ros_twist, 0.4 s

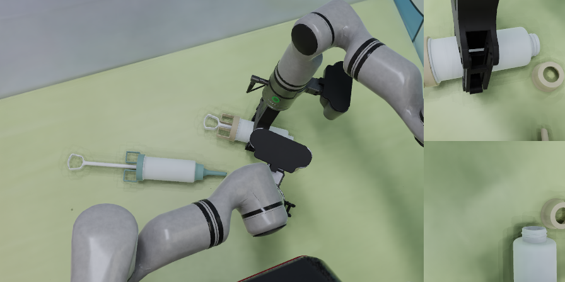R 371 -151 28, -7 26 -96, -79 58 21, 55. L 239 -128 15, 11 -22 -97, -75 -66 7, 17. Camera 125 43 1007, 26 -11 -96, -39 -92 0

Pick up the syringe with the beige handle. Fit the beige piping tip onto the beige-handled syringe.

right_twist: {linear: {x: 0.000, y: 0.000, z: 0.000}, angular: {x: 0.00, y: 0.00, z: 0.00}}
right_gripper: {position: 0.055}
left_twist: {linear: {x: -0.004, y: -0.003, z: 0.001}, angular: {x: 0.00, y: 0.00, z: -0.01}}
left_gripper: {position: 0.018}
